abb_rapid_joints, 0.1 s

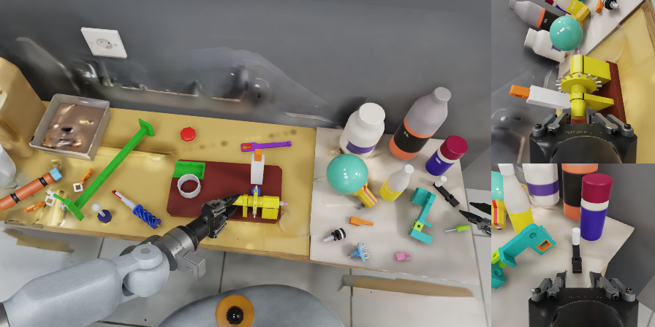R joints 39 -11 -126 64 76 23 -42, 304 -653 40, 72 26 -64, 34 -94 0, 38. L joints 9 -44 75 -105 10 11 -12, 449 -66 76, 52 -76 -40, -48 12 -87, 24. Camera 84 -4 991, 45 -10 -89, -23 -97 0
T_ROB_R: MoveAbsJ [39.0,-11.5,-126.0,64.5,75.7,23.4,-42.2], vmax, fine, tool0;
T_ROB_R: g_MoveTo 37.5;
T_ROB_L: MoveAbsJ [8.9,-44.2,75.4,-105.0,9.8,11.3,-11.5], vmax, fine, tool0;
T_ROB_L: g_MoveTo 23.9;

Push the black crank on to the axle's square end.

T_ROB_R: MoveAbsJ [43.8,-7.6,-135.5,62.3,79.8,26.6,-42.2], vmax, fine, tool0;
T_ROB_R: g_MoveTo 37.8;
T_ROB_L: MoveAbsJ [9.0,-44.9,75.4,-104.7,9.6,11.3,-11.2], vmax, fine, tool0;
T_ROB_L: g_MoveTo 0.0;
